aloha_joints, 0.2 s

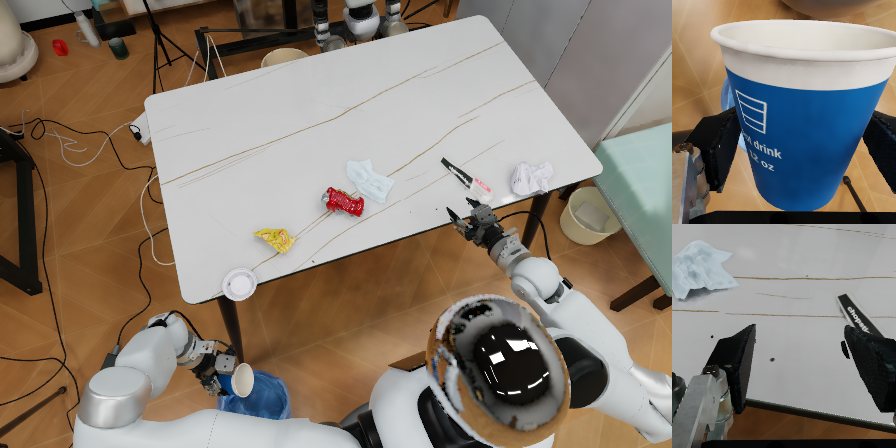R joints -96 47 51 137 45 -33 14, 468 -313 857, 93 6 -37, 12 -98 14, 59. L joints -48 -30 131 -86 -25 -24 47, 294 404 592, -27 -26 -93, -89 43 14, 72. Camera -30 214 1936, 45 -16 -88, -34 -94 0
[-0.843, -0.519, 2.279, -1.502, -0.430, -0.419, 0.828, 0.71, -1.677, 0.826, 0.891, 2.387, 0.784, -0.583, 0.238, 0.58]

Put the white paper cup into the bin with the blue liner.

[-0.765, -0.542, 2.263, -1.469, -0.424, -0.413, 0.761, 0.68, -1.600, 0.754, 0.906, 2.332, 0.862, -0.677, 0.232, 0.58]
